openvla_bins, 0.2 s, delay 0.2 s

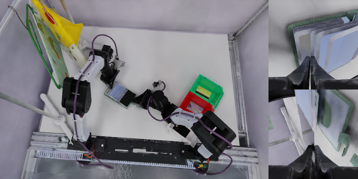R -6 58 931, -74 -32 58, 39 50 77, 3. L -135 -19 984, 26 45 85, 79 40 -46, 0. Camera 966, 0 -28 -96

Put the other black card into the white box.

128 128 128 127 128 128 0 128 128 128 128 128 128 0
